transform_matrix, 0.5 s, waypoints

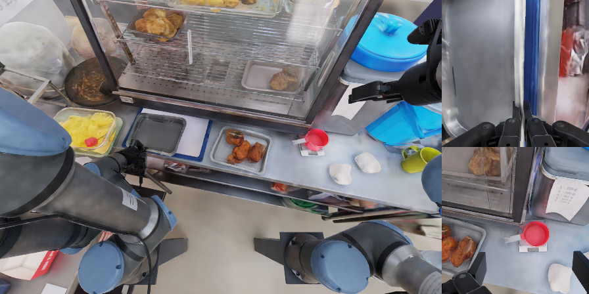R 375 -364 416, 47 -1 -88, 0 -100 1, 87. L 414 339 38, 65 -14 -75, -74 15 -66, 5. Camera 75 2 767, 43 0 -90, 0 -100 0
right matrix: 0.881 -0.004 0.473 0.375 0.003 -1.000 -0.015 -0.364 0.473 0.015 -0.881 0.416; gripper: 0.087
left matrix: -0.203 -0.736 0.646 0.414 -0.979 0.149 -0.138 0.339 0.006 -0.661 -0.751 0.038; gripper: 0.005

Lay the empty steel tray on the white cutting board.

left matrix: -0.203 -0.736 0.646 0.418 -0.979 0.147 -0.140 0.338 0.008 -0.661 -0.750 0.027; gripper: 0.002
